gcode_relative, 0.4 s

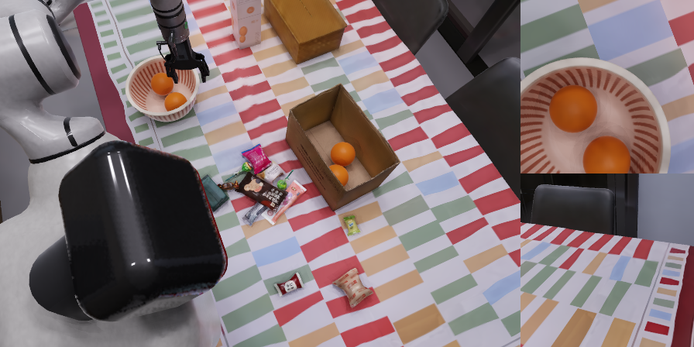R 335 -401 150, 74 35 -57, 41 -91 -2, 62. L 181 477 142, 1 0 -100, 94 -35 1, 61. Camera 130 -93 829, 15 36 -92, 92 -38 0

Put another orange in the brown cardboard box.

T2 G91 G1 X-29.6 Y32.5 Z-13.9 A0.0 B0.3 C4.7 S62.0
